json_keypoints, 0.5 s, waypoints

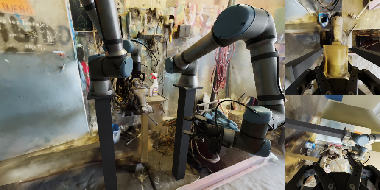R -312 -68 59, 79 61 0, -12 16 98, 88. L 96 74 198, 0 1 -100, -2 -100 -1, 74. Camera -775 323 394, 91 -31 -29, -33 -95 0
{"right": {"points": [-407.2, -140.7, 59.2, -305.4, -76.3, 6.4, -318.7, -58.7, 111.7]}, "left": {"points": [96.5, 73.1, 318.4, 94.9, 26.9, 198.2, 97.1, 120.8, 198.7]}}

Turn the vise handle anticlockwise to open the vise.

{"right": {"points": [-407.0, -141.0, 59.3, -305.5, -76.4, 6.5, -318.8, -58.8, 111.8]}, "left": {"points": [137.2, 72.2, 397.0, 136.7, 45.5, 276.9, 137.9, 99.3, 277.0]}}
